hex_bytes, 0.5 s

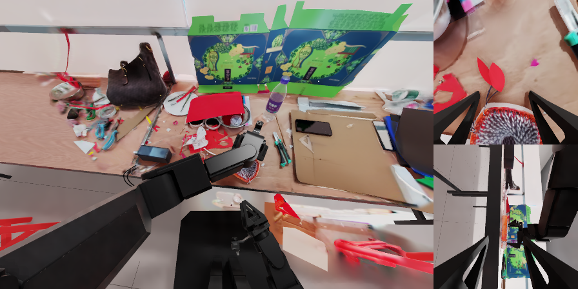R 88 550 62, -46 -1 89, 0 -100 -1, 61. L 130 545 288, 13 94 32, 90 2 -43, 84. Base. Camera 566, -2 86 50, 100 2 0

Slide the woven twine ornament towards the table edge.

8008008008008008006656EF8257D37EA8057CE275800800800
